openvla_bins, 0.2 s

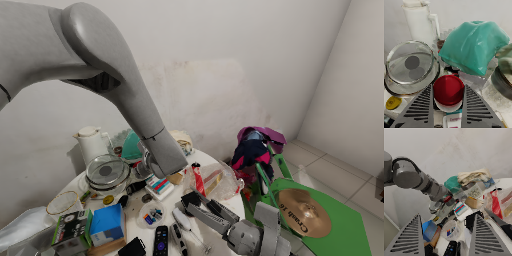R 35 245 494, -73 -22 64, 59 26 76, 119. L -235 179 719, -52 29 81, 73 -34 59, 70. Base. Camera 642, -1 -87 -50

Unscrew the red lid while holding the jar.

128 128 128 128 128 128 253 128 129 128 127 128 128 134 128 128 128
